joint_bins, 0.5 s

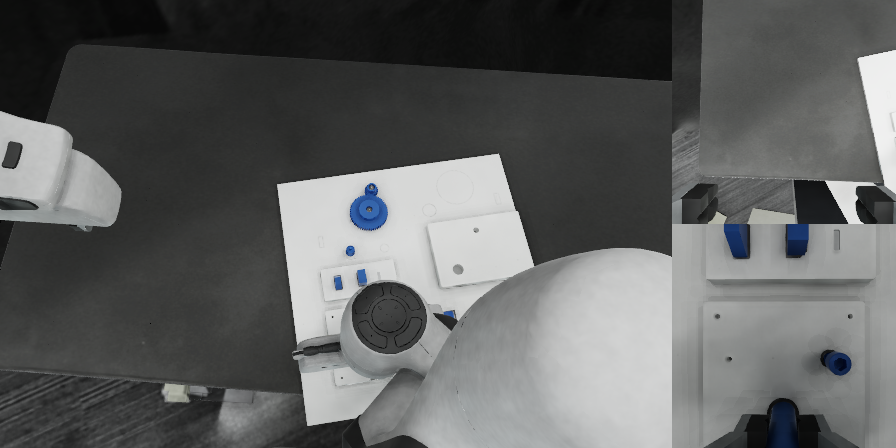R joints 44 15 0 -163 -5 178 84, 242 -5 43, 0 0 -100, 18 -98 0, 15. L joints 6 -37 9 -156 7 121 57, 329 344 325, 1 1 -100, -4 -100 -1, 78. Camera 150 41 807, 35 1 -94, 3 -100 0

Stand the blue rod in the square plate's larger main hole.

130 128 126 128 126 129 129 253 128 128 128 128 128 128 128 255
